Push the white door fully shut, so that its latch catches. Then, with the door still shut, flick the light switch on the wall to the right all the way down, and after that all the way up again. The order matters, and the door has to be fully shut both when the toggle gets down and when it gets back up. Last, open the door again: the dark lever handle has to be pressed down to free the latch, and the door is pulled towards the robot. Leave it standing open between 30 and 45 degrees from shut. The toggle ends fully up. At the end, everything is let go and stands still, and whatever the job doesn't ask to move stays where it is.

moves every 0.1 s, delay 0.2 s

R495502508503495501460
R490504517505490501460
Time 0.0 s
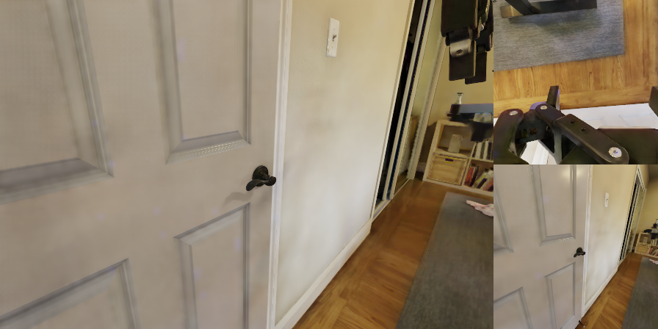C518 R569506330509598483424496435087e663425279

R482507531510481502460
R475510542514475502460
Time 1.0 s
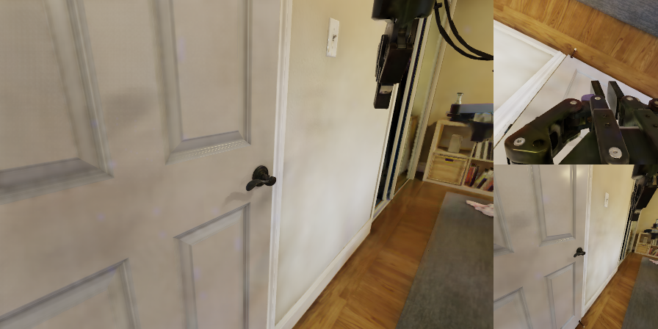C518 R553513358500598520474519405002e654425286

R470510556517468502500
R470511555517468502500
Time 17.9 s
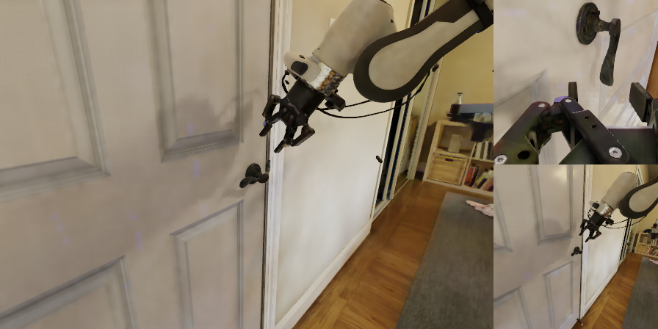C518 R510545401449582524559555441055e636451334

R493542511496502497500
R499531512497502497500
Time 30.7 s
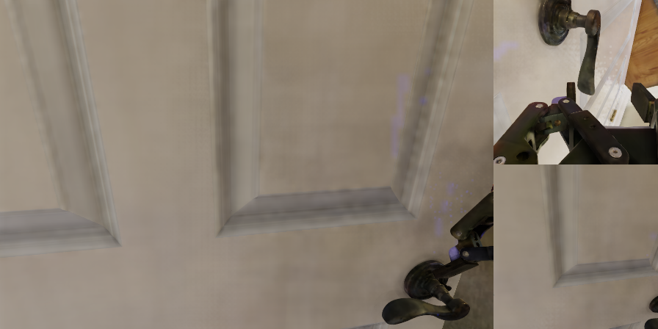C518 R553558297465585539511545412058e658425282

hold
hold
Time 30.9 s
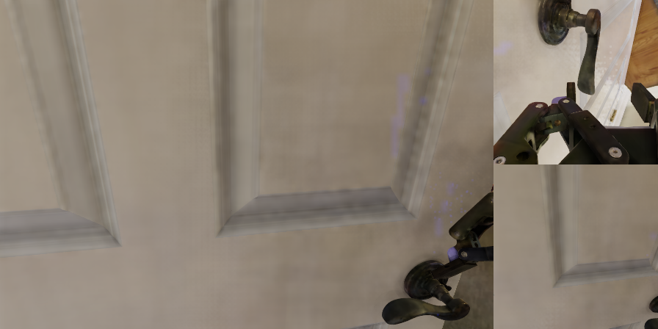C518 R553558297465585539511545412058e657425282

hold
hold
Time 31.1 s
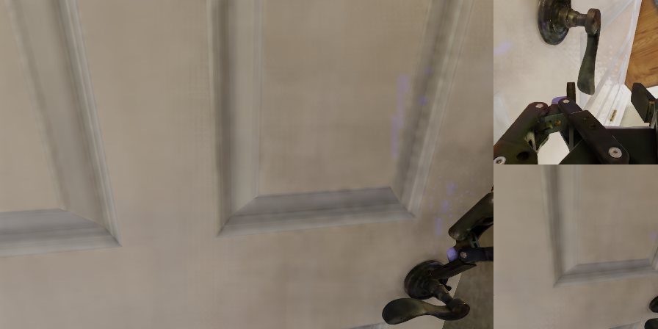C518 R553558297465585539511545412058e657425282

hold
hold
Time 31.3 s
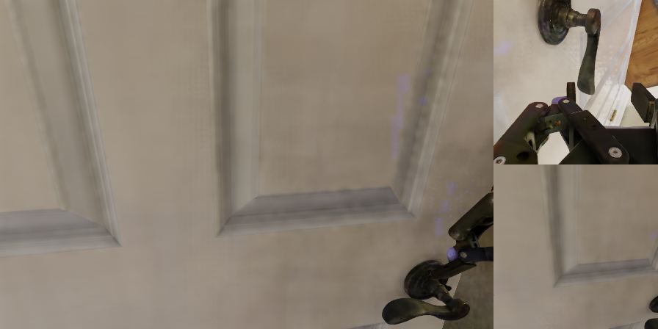C518 R553558297465585539511545412058e657425282

hold
hold
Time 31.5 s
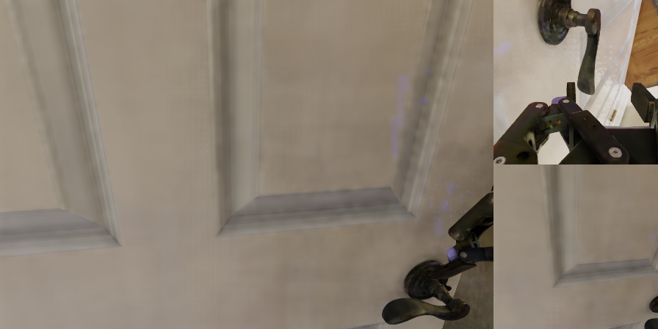C518 R553558297465585539511545412058e657425282

hold
hold
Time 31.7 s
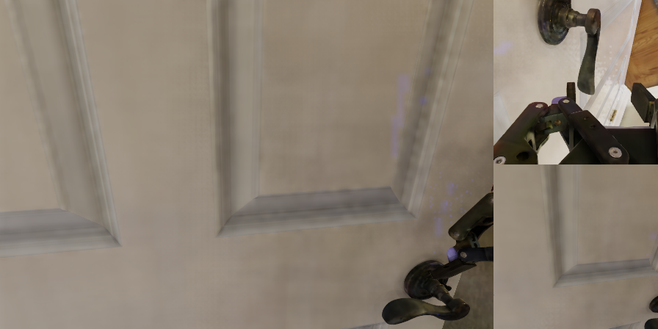C518 R553558297465585539511545412058e657425282

hold
hold
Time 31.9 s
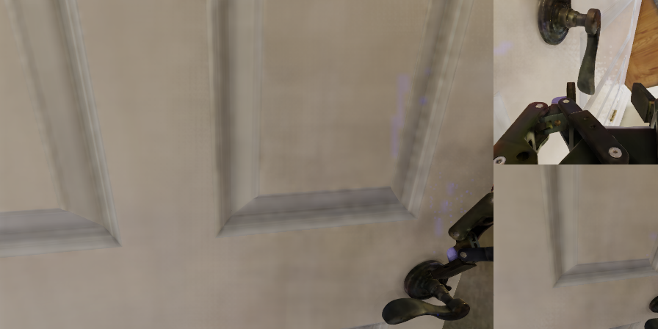C518 R553558297465585539511545412058e657425282

hold
hold
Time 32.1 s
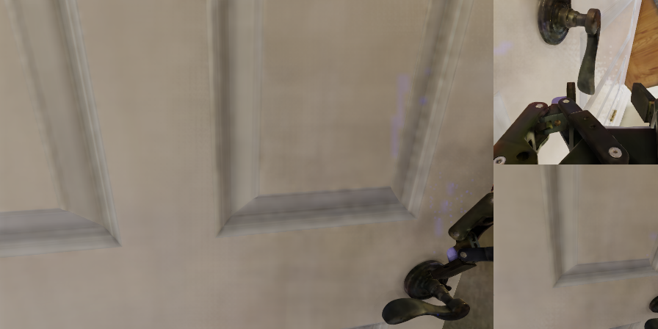C518 R553558297465585539511545412058e657425282

done
